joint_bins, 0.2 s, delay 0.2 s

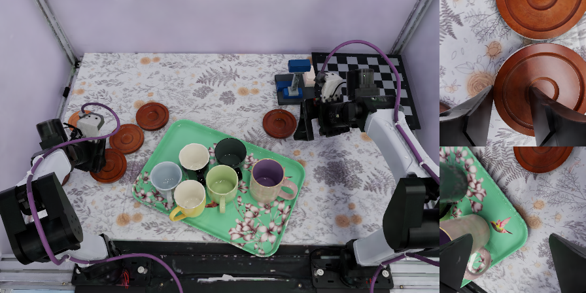R joints 3 86 68 -41 -29 -8, 337 -212 156, 43 50 -75, 41 -85 -33, 89. L joints 24 83 42 -16 23 36, 310 395 51, 62 -16 -77, -30 -95 -5, 39. Camera -176 4 948, 51 3 -86, 1 -100 -2

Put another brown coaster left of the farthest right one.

128 128 128 128 128 128 255 128 128 128 128 128 128 68
